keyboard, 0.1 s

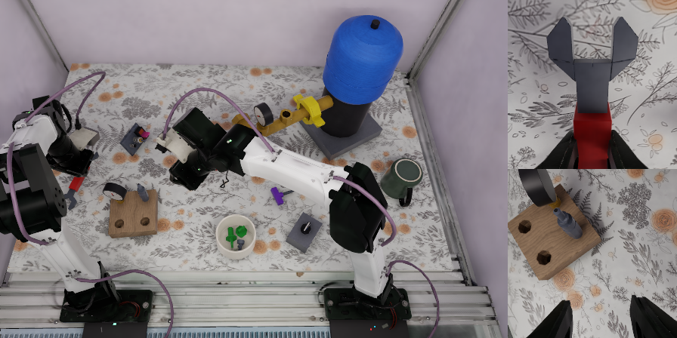R -143 783 428, -57 80 17, 45 13 88, 36. L -423 900 492, -2 100 9, 96 4 -28, 19. Camera 956, 3 87 49, 100 -4 0

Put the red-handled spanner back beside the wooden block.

R> a6 f9 s3 q1 l1 x1 L> f2 x19
